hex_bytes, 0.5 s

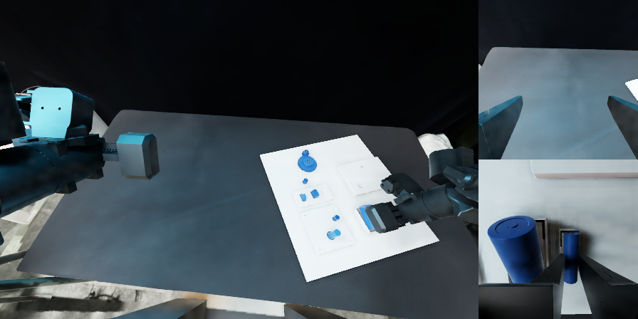R 398 507 143, -2 99 10, 97 0 23, 11. L -207 258 203, 6 64 77, 100 0 -7, 85. Camera 541, 0 84 55, 100 0 0

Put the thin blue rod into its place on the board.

8027F2822800800800EF7800800800800800800001
